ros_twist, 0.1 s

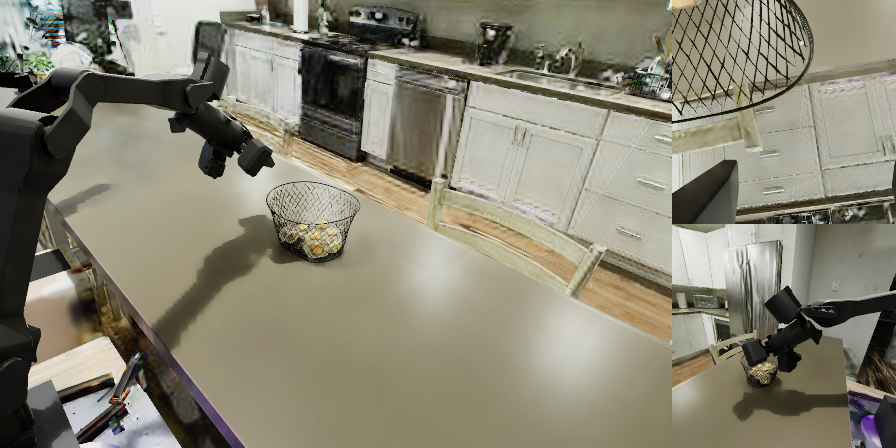R 534 209 187, 78 -3 -63, 13 99 11, 46. Camera 59 -506 517, 60 63 -49, 74 -67 5

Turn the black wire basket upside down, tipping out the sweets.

twist: {linear: {x: 0.032, y: 0.019, z: -0.051}, angular: {x: -0.59, y: 0.00, z: 0.46}}
gripper: {position: 0.045}
